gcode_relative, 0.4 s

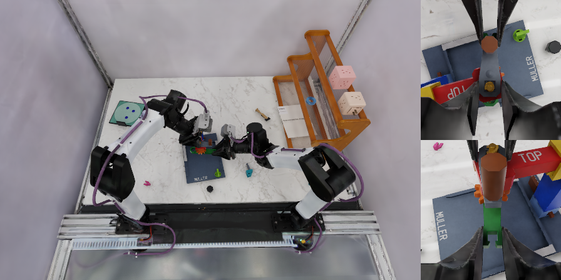R 268 14 110, 14 96 -23, 99 -14 0, 20. L 277 75 168, -11 -72 -69, -99 14 1, 24. Camera -167 28 953, 50 0 -87, -1 -100 -1

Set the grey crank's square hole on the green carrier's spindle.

T1 G91 G1 X-0.2 Y0.3 Z0.2 A0.0 B0.0 C0.0 S0.0
T2 G91 G1 X0.8 Y1.1 Z10.0 A-0.8 B-0.3 C0.3 S36.9
